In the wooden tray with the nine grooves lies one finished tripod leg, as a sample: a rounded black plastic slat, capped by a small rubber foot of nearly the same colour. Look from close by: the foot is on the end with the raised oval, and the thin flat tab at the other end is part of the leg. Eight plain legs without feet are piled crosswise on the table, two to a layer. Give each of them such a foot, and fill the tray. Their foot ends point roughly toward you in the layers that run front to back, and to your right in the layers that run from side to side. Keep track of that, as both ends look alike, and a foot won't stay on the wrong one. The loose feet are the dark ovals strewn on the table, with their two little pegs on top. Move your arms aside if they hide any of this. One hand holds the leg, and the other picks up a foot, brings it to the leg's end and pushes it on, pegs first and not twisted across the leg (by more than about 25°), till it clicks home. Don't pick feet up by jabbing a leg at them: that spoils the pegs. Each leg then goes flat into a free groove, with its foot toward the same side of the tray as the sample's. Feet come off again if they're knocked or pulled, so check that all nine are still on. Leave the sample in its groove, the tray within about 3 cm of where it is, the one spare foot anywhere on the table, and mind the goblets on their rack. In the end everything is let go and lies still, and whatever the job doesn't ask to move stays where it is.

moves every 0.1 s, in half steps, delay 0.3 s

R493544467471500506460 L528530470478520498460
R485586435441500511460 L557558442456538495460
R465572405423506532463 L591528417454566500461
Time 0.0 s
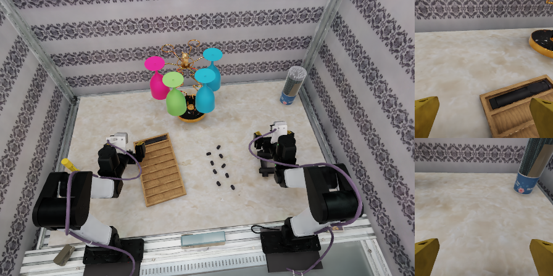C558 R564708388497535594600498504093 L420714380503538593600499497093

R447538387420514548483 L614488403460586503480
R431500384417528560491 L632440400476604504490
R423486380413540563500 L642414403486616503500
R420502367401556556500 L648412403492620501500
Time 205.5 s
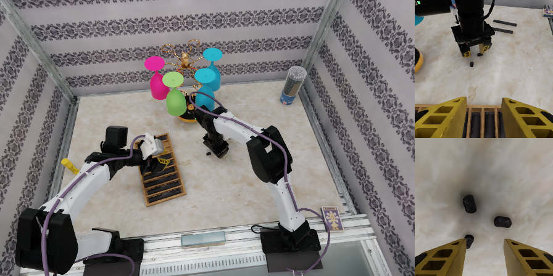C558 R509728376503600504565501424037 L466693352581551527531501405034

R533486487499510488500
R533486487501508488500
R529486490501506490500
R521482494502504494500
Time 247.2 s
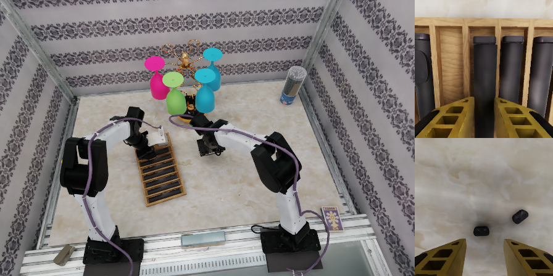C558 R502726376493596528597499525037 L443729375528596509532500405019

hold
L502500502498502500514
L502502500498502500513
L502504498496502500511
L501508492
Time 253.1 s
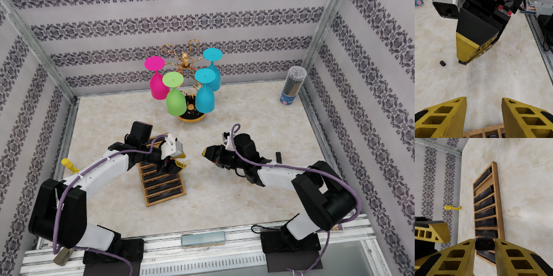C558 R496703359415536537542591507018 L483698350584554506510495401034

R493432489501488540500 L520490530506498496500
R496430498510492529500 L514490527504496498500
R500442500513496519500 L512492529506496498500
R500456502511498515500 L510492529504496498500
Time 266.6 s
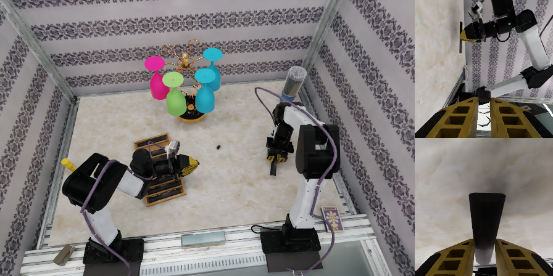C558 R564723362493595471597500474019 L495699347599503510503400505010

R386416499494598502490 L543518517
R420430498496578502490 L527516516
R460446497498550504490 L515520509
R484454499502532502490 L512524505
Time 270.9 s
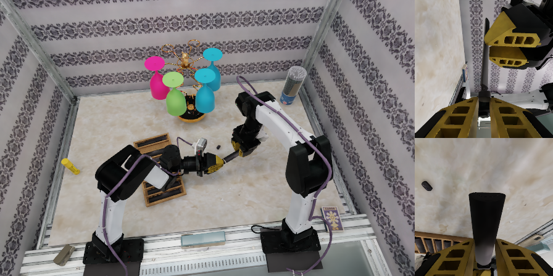C558 R529703361477596483554498416019 L515703350600502502502400501010

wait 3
R464492471489496515490 L503488518504490496500
R430482446478492530490 L507480539506480494500
R402470422466490546490 L510468557509470491500
R381456400455490557490 L510458575513460489500
R385456403455490557490 L510458573513462489500
R387456403456490555490 L510456573513462489500
R387456403456490555490 L510456573513462489500
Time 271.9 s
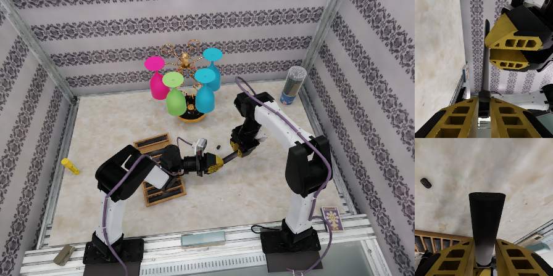C558 R528703360476596483555499417019 L515703350600502502502400502010

R387456403456490555490 L510456573513462489500
R423470434469494538490 L506470549509474491500
R461486465482498521490 L504482526506486494500
R476490476489498513490 L503486516504490496500
R491496489494500506490 L501492508504496496500
R491494487494500506490 L501492508502496496500
R489494487494500506490 L501490508504494496500
R489494487493500508490 L501490508504494496500
R489494487493500508490 L501490508504496496500
R489494487493500508490 L501490508502496496500
R489494487493500508490 L501490508504496496500
R489494487494500506490 L501490508504496496500
R489494487494500506490 L501490508502496496500
R489496487494500506490 L501492508502496496500
R489496487494500506490 L501492508
R489496487494500506490 L501492508
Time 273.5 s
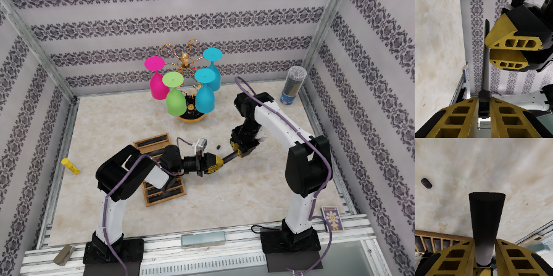C558 R528703360476596483555499417019 L515703350600502503502400502010

R489496487494500506490 L501492508
R489496487494500506490 L501492508
R489496487494500506490 L501492508500496498526
R489496487494500506490 L501492508500496498526
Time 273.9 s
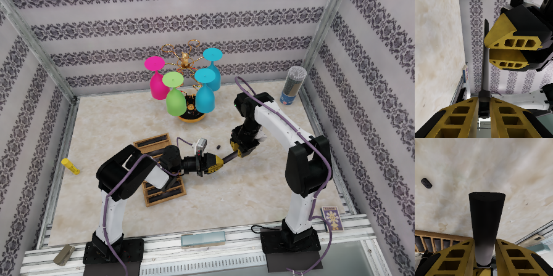C558 R528703360476596483555499417019 L515703350600502503502400501010

R491496489494500506490 L501486508502496498516
R502498496 L500482500
R523502512503504492490 L499494492
R527504516505504490490 L497496488
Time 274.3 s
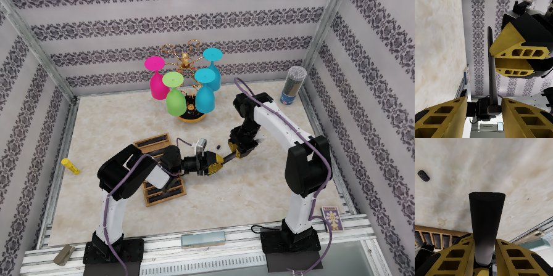C558 R526703359473594481556499417019 L515705351600502505502400502034

R529504516505504490490 L493496485498506502500
R529504514505502490490 L489498483498508500500
R535504511505500490490 L477516486492506505500
R540504507505496490490 L467534485485504511500
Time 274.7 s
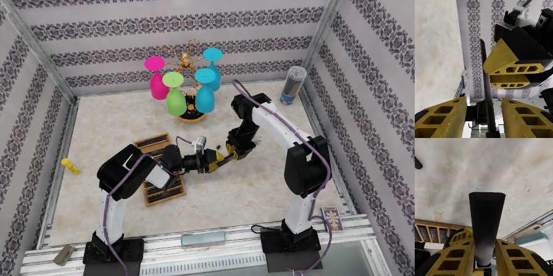C558 R523702357470593477557498418019 L515702353600500507500400499034

R538508505507478489490 L447558488484498525500
R530512500509460487490 L432574493485492539500
R506520496513426487490 L413576483514490557500
R486528499517398487490 L400578474540492573500
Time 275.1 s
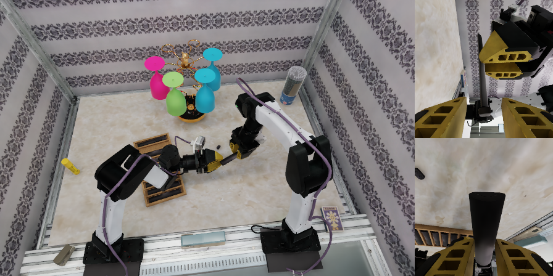C558 R527702358472593478556498417019 L513702352600501507501400500034

R468534501519376489490 L387572463565506587500
R459532505519364491490 L381574463579516598500
R463534507515360491490 L375580458580534607500
R465538509513358491490 L373584454573550614500
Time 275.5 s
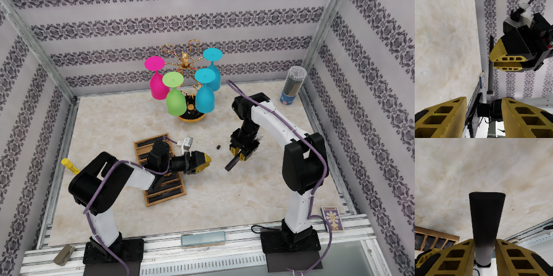C558 R527706356483595474580498440019 L501704352597520516522403488034

R467544507509358493490 L377574456565570613500
R467548507505356492490 L377554458561586611500
R461552513500358494490 L377544452552604606500
R455558516498360494490 L376538444540618601500
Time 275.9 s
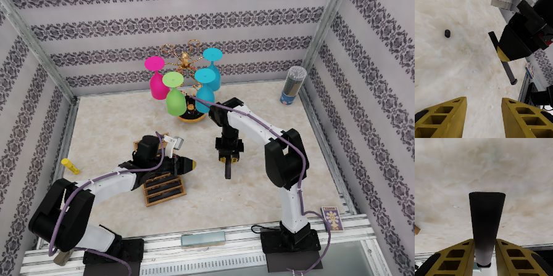C558 R519713355502596474600498504019 L486705351582551525556437446034

R459562515498380496490 L378534444527634592500
R467564513498398498490 L380538444513642585500
R480556519500430500490 L389544451502646572500
R490552521504456498490 L401538456495646560500
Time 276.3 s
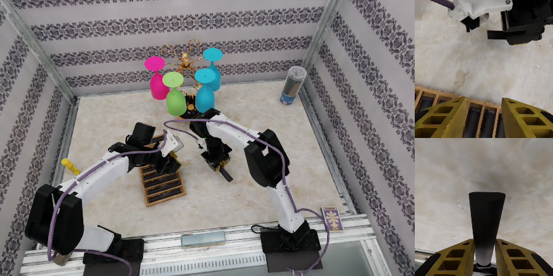C558 R512722352520595477576499565019 L472704353560577521545488412034

R497540518506474498490 L425530458489622541500
R499532514506484496490 L445526454482594527500
R499524512506488496490 L462524445477560516500
R497518512506492496490 L474520446475536510500
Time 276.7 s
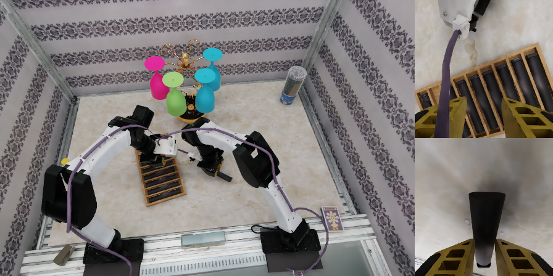C558 R509730352526595481551503586019 L459705357536593504486510402034

R497516510506492496490 L482520450473520506500
R497516510506494496490 L485518455473510506500
R497516510506494496490 L487518457472506504500
R497516510506494496490 L487518459472504504500
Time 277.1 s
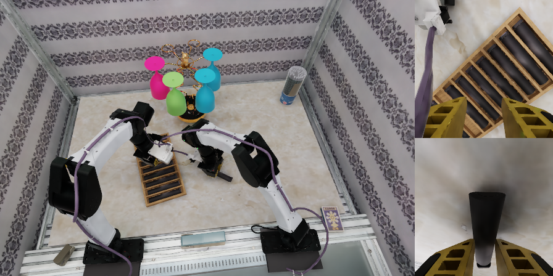C558 R509731352527595482548503588019 L455706357529596497457510411034

R497512508504494498490 L489516461474502504500
R500508506 L493508463480500502500
R500502504 L498500472486500501500
L500498480490500499500
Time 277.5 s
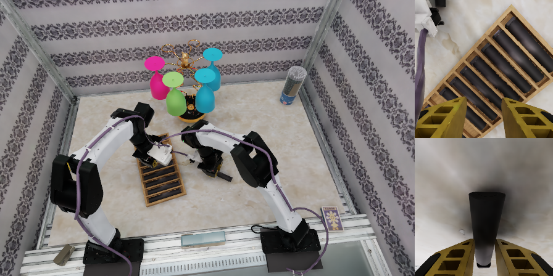C558 R509732353528595483547502588019 L454707356527596494453507412034

L501498486494500498500
L505498492
L504498498
hold
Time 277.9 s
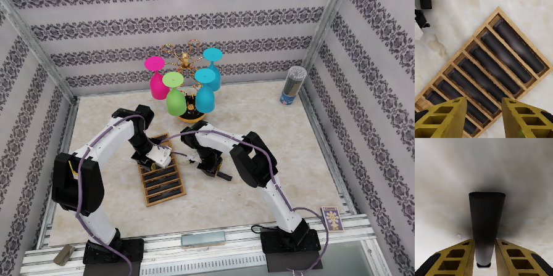C558 R509733354529595485545501589019 L453708352525596486453499412034

hold
hold
hold
R500500500500500500514
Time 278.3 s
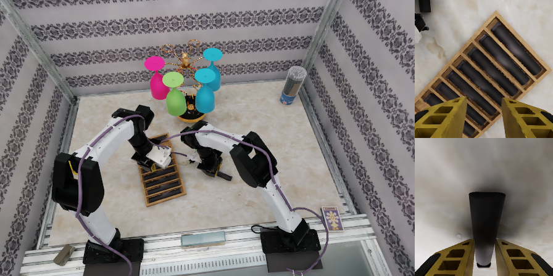C558 R509733354529595485545501589019 L453708351526595485453499412034

R500500500500500500512
R500500500500500500509
hold
hold
hold
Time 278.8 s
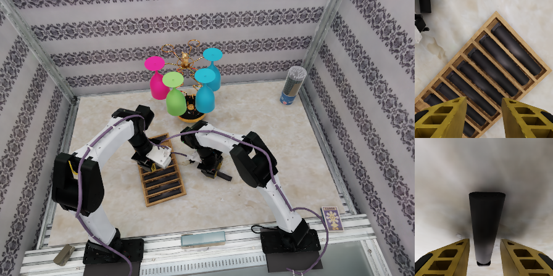C558 R509733354529595485545501589029 L454708351526595485453499412034

R502490496498500498500
R507478492496500498500
R506458502502506504500 L517504509504498500500
R505438514507510511500 L537510517508498499500
R538416533516528521500 L581522518508498499500
R570392548526546532500 L619532515
R618386561535568539500 L649544514502498502500
R637396573543580543500 L661548517500492502500
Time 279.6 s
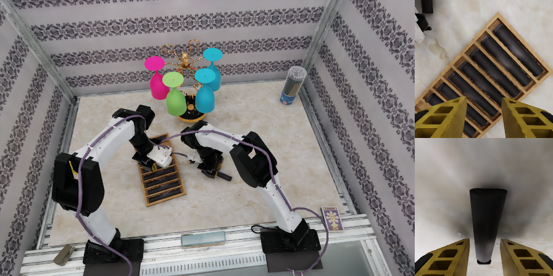C558 R509733353529594484545501589029 L454708351526595485453499412034

R641428563543580539500 L665548521502488500500
R636450555541578535500 L663548517502486500500
R597468542534560527500 L655544516502486500500
R563474537528544522500 L647542518502488498500
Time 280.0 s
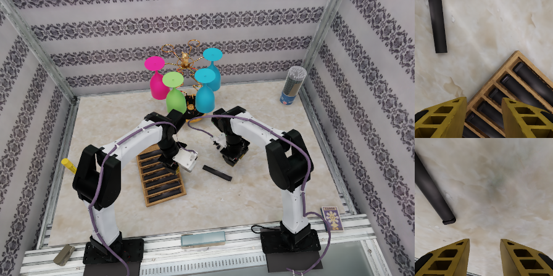C558 R533718361513599491572497569029 L478715351524596483449498414034

R520476532525526518500 L609534517502488498500
R496476524519514516500 L577526516502488498500
R486472521517508513500 L541516511502490500500
R488470521517506511500 L525510510502492500500
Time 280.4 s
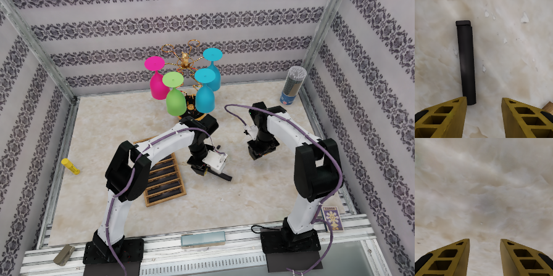C558 R552717364504600498590497543029 L502721352525595483450498414034

R488470519517506511500 L513510507
R488470519517506511500 L512512505
R493474515513506509500 L510514503
R497486510508504505500 L510514503
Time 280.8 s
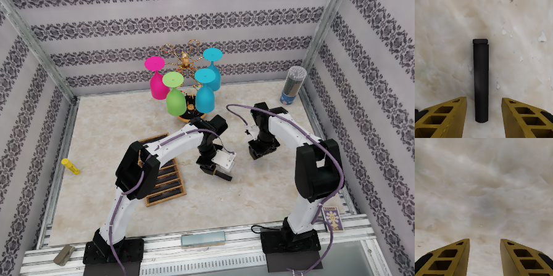C558 R552717365502600500591498542029 L508722353526595485453499412034

R500498504 L510512503
L510508503
L508502507
L504498506
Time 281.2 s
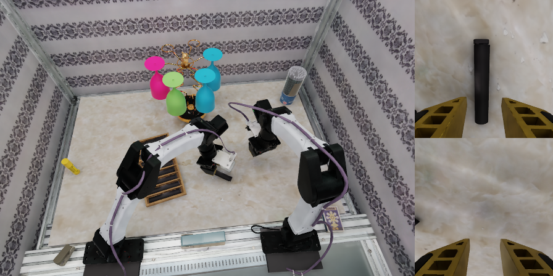C558 R551713367498600506592499540029 L509723353526595484454498411034

L499500508
L500500506
hold
hold
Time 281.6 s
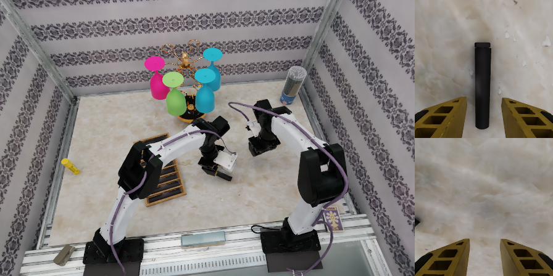C558 R551713367498600506592500539029 L510724353526595484454498411034

hold
hold
L504506504502500498500
L507512509504502496500
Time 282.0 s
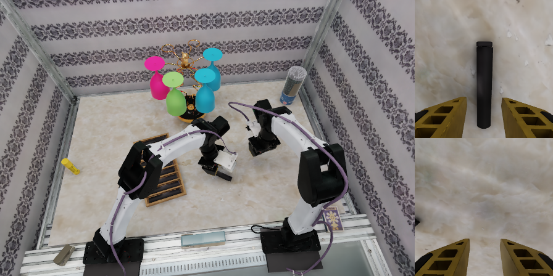C558 R551713367498600506592500539029 L510724354526596485454499411034

L506528504
L502544498
L495556492496502502500
L487560485494502506500
L487550485494502506500
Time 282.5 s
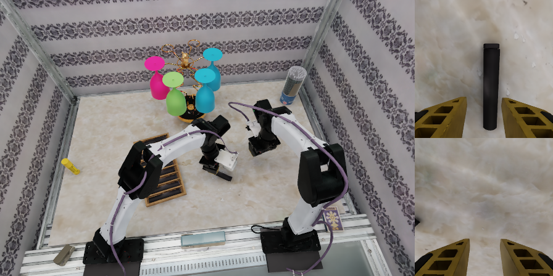C558 R551713367498600506592500539029 L512724356528595488454503411034

L487538483494502506500
L489528485496502504500
L489524485496502504500
L487524485496502504500
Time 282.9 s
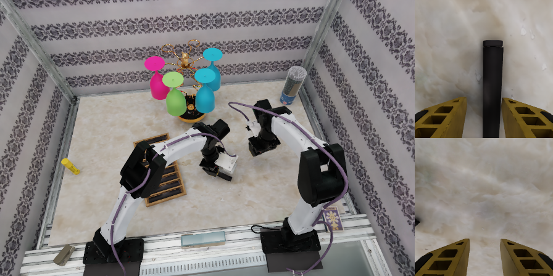C558 R551713367498600506592500539029 L511730355527595488454502411034

L487520485496502504500
L487520483494502506500
L487518483494502506500
L487518485494502506500
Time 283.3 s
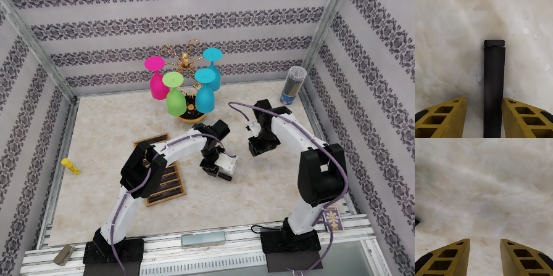C558 R551713367498600506592500539029 L511731356528595488454502411034

L487516485494502506500
L491514487
L495508490
L497502492
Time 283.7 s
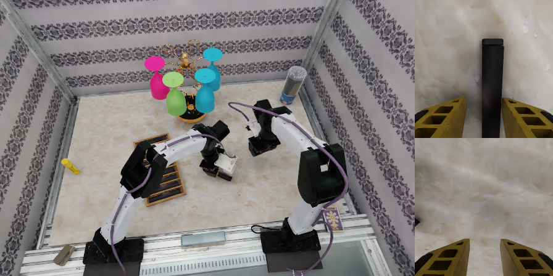C558 R551713367498600506592500539029 L511732355527595487454501411034

L496500494
L496500494
L496500494
L498498496
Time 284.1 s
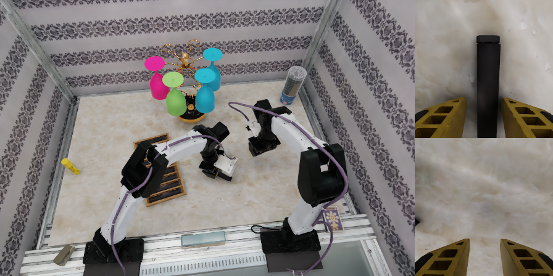C558 R551713367498600506592500539029 L510734354526596486454500411034

hold
hold
hold
hold
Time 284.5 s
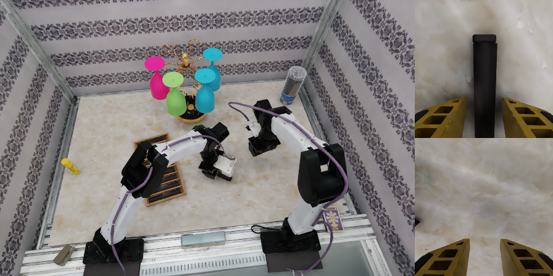C558 R551713367498600506592500539029 L510734354525596485453499412034

L504498502
L504498502
L504498502
L504498502
L504498502502498498465
L502498502502498498465
L502498502502498498482
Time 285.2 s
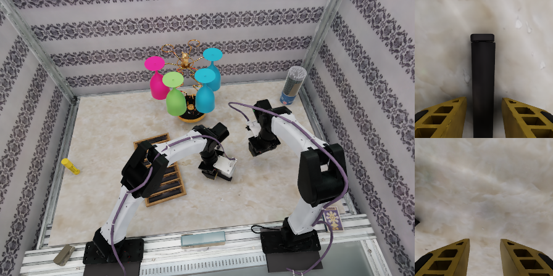C558 R551713367498600506592500539029 L509734353525596485453498412034

L502498502502498498482
L502498502502498498482
L502498502
hold
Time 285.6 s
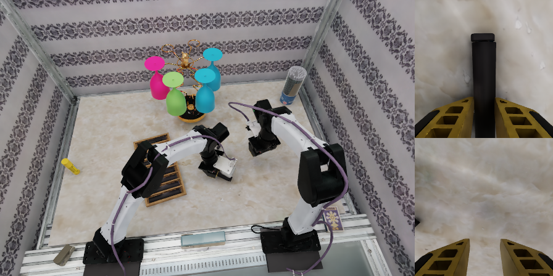C558 R551713367498600506592500539029 L510734353525596485453498412019

L500488500500500500490
L496478498
L494458506504494496490
L489438515509490493490
L441430515506476494490
L398428520506462494490
L349438532504446496490
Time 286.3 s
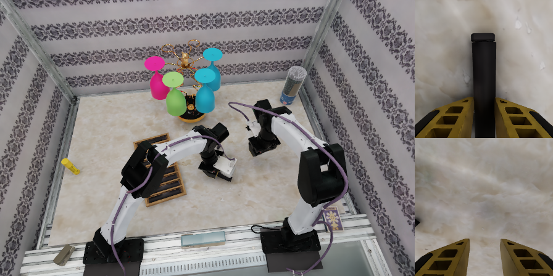C558 R551713367498600506592500539029 L509734353525596485454498411019

L328452551504436498490
L330464571504436498490
L337472580506438498490
L346476596506444498490
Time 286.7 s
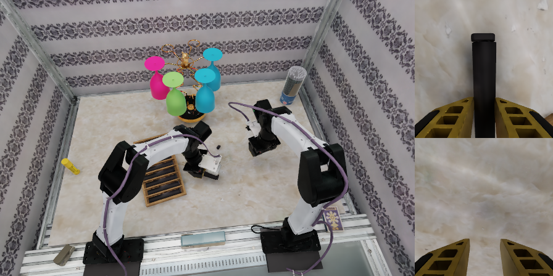C558 R551713367498600506592500539029 L491727352527596488471496405019

L350474603506446500490
L363474616510452499490
L374476627512456499490
L408498603508468501490
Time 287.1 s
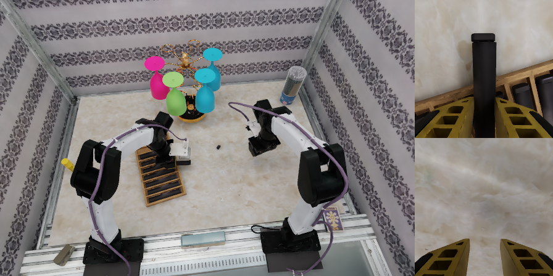C558 R551713367498600506592500539029 L463726363529596496505495400019

L432520571502478502490
L465528533498488502490
L484522523
L490508521
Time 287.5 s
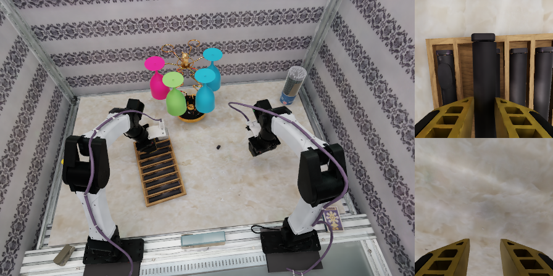C558 R551713367498600506592500539029 L443725380529595509528500404019

L492504519
L493504513
L491504509
L491504507
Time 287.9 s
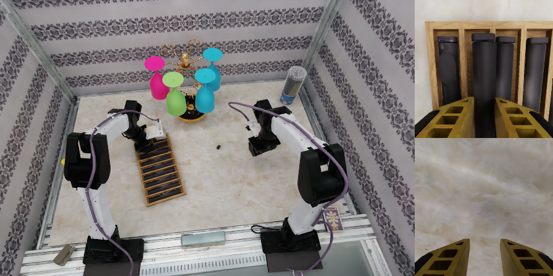C558 R551713367498600506592500539029 L441728382529595508530499405019

L491504507
L491504507
L492504505
L494504506
L496500506
L495498508
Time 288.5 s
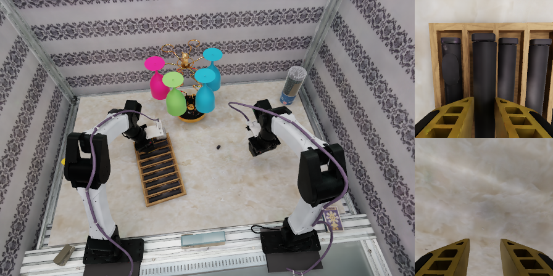C558 R551713367498600506592500539029 L442728382529595509530499405019

L495496508
L495496508
L497496508
L500494506
